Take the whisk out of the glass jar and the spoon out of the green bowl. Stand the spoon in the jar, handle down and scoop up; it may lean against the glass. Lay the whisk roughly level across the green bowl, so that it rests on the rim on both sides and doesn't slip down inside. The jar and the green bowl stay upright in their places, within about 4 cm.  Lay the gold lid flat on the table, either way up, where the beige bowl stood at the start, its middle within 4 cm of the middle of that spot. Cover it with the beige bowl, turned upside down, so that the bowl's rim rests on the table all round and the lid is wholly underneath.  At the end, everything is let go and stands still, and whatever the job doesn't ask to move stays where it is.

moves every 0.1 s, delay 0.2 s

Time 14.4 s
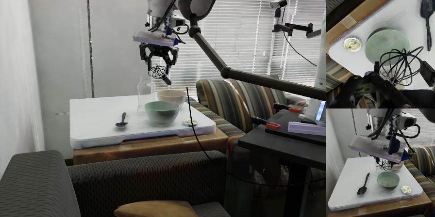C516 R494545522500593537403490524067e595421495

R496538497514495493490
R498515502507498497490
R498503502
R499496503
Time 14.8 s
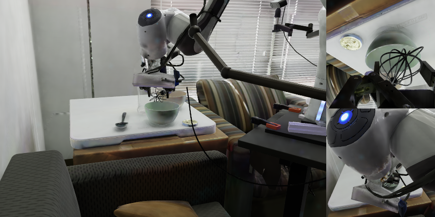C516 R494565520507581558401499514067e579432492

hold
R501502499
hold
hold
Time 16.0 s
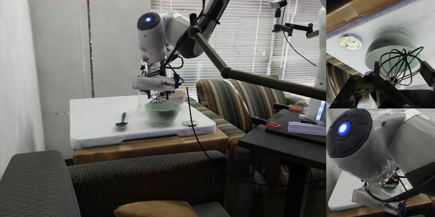C516 R494567520508580559401500514067e577434491

R498503501500499501521
R500502500500499501521
R500501501500500500521
R500500501500500500513
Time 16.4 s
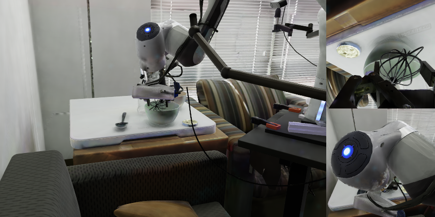C516 R494573520508581559401500513070e574438492

hold
hold
hold
hold
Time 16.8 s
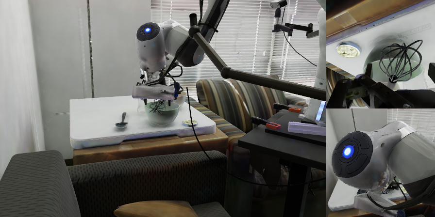C516 R494573520508581559401500513088e575437492

hold
R500488500
R500475500
R492459500498499500488
R484454500496498500488
R462471504492496500492
R445490506489494499500
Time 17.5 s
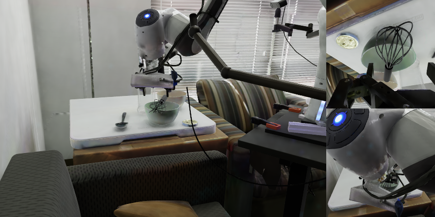C516 R491561520506582558401499511080e578434492

R440516505487493499500
R447526504487494500500
R461537501488494500500
R469544502488493500500
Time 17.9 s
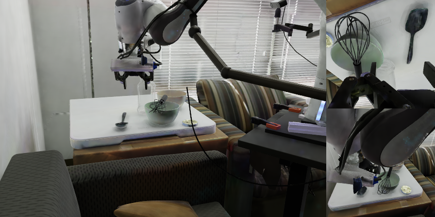C516 R470559522501590544400500502076e573441497

R479545501490494500500
R484537501491496500500
R492515499496498500500
R496502498
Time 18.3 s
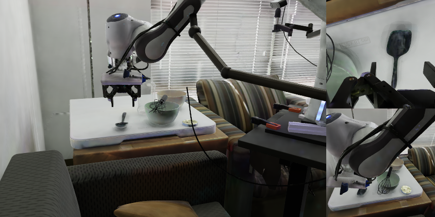C516 R459577523498595530400500493076e565456503

R500497499
R501499500
hold
hold
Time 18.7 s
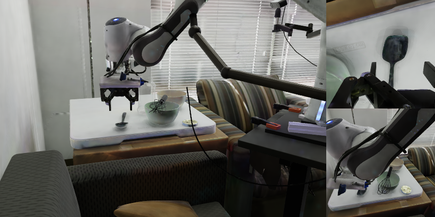C516 R457580522498596528400500492076e563460504

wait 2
R500515503501500500500
R500531506503501500500
R497542508504501501500
R495538507504500501500
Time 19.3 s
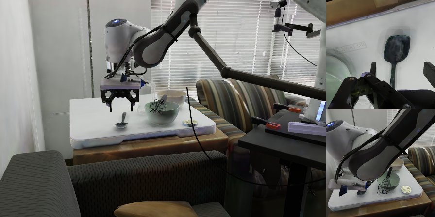C516 R458583523498596529400501492076e563462504

R496522506
R497513505
R498506503500500500460
R499503501500500500460
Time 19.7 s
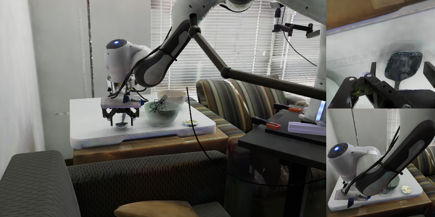C516 R457597526498595533400500493076e559472503

R499501500500500500460
R499500500500500500460
R500500500500500500460
R500500500500500500460
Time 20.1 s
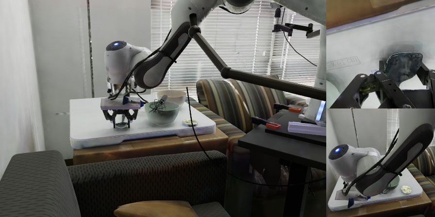C516 R457598526498594533400500493053e559473503

R499488500500500500460
R499476500
R500455503494502501490
R501445505488504502490
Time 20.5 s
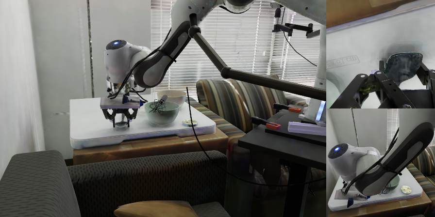C516 R456595526497594533400500493053e560471504

R500439512482505504490
R499440512479506505490
R498441510478506505490
R498440510478506505490
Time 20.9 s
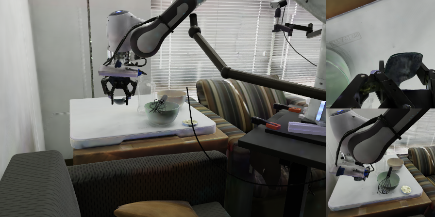C516 R455572530494599515400494501053e567457511

R498440512478507505490
R499442514478507506490
R501443519478507506490
R503443520478507506490
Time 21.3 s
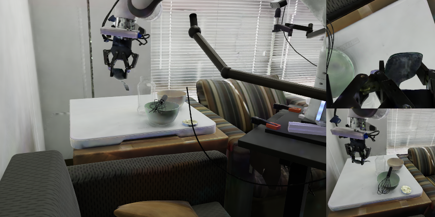C516 R454546535487598484402489515053e576450522

R505444524478506506490
R506445526477506506490
R509450530477507506490
R510452533477507506490
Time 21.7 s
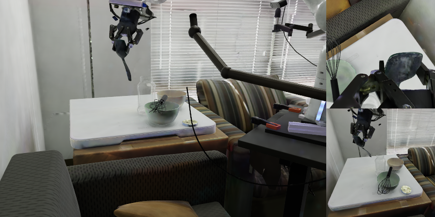C516 R455522545475586456405488530053e583449531

R516458532478507506490
R520463532478507506490
R528477530480507506490
R533485529482506505490
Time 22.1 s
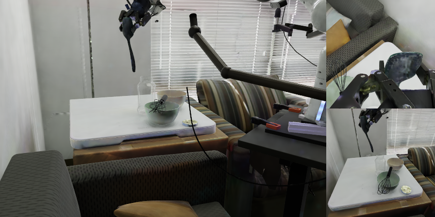C516 R460503560462565434411493544053e588455541

R532497521486504504490
R528502515490503503490
R513504504496501502490
R503500500
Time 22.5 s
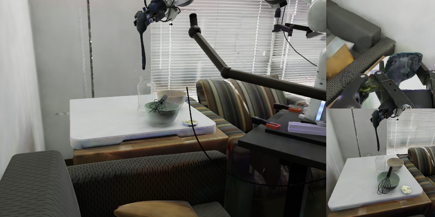C516 R473498572453545424415500552053e599455549

R497497497
R499499499
R502501501
hold
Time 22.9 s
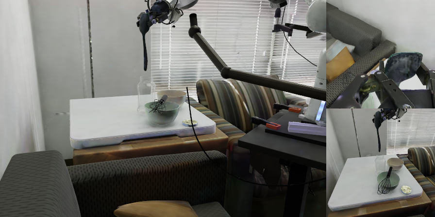C516 R475499572452543423415500553053e601455550

hold
hold
hold
hold
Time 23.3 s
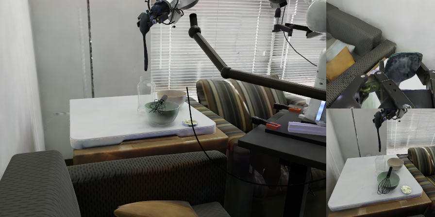C516 R475499572452543423415500553053e601455550

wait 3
R500511501499501499490
R500523501
R499541501
R499550501
R499554501
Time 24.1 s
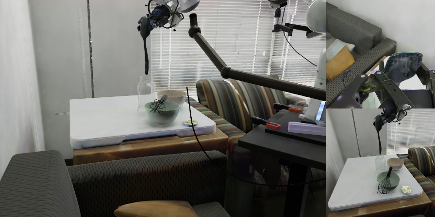C516 R476505572452543424416501554053e601456551

R499552502
R500551503
R500551503
R500542503
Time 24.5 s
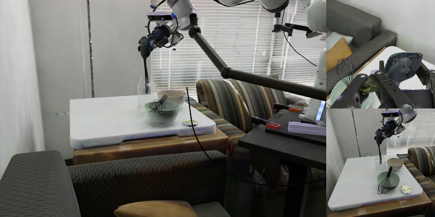C516 R476528573452543423416501554053e600464554

R500533503
R499518502
R499512501
R499506500500500499527
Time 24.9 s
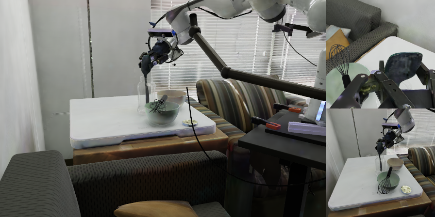C516 R476544573452543423416501554053e597473555

R500504501500500499527
R499502501500500500527
R499501500500500500519
R500502500500500500510
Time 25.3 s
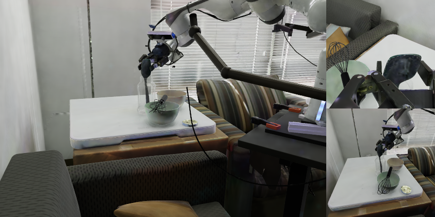C516 R476546574452543424416501554065e597474555

hold
hold
hold
hold
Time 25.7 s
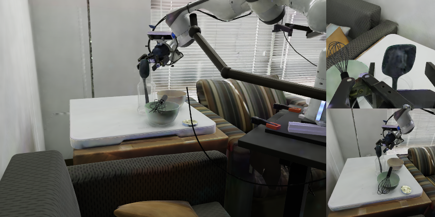C516 R476546574452543424416501554080e597475555

R505494508
R511487517
R522482527502499499460
R529484531505498498460
R533500523514495496462
R535516514522493495472
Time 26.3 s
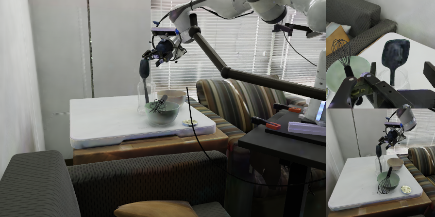C516 R482542582452545425416500554071e599473556

R535525507526493493482
R537526506526493493492
R539527508526493494500
R539528508526493494500
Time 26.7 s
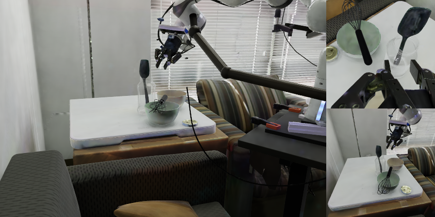C516 R496547589463570439410491543038e603459553

R539527507526493494500
R538526507526493494500
R537527508526493494500
R537527508526493494500
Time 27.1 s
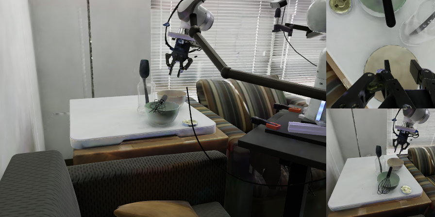C516 R512558594475591467405484528038e606443545

R530521507522495495500
R524516505517496496500
R512507503509498498500
R505502501
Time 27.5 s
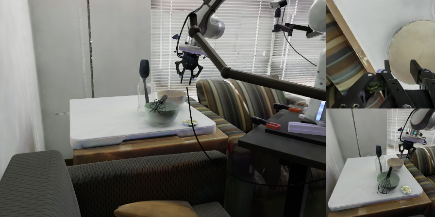C516 R525568598483599497402484513038e606434538

hold
hold
hold
hold
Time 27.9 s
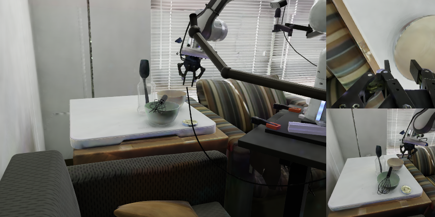C516 R527569598484599502402484512038e605434536

hold
R497514500
R495529500
R493539502
R493536504
R495521503
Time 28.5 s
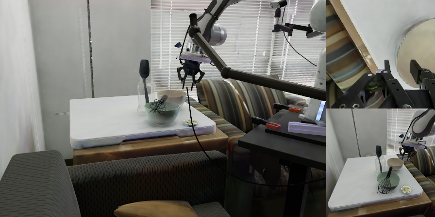C516 R527577598484599501402484512038e603437538

R497513502
R499506502500500499462
R499504502500500500462
R499502502500500500466
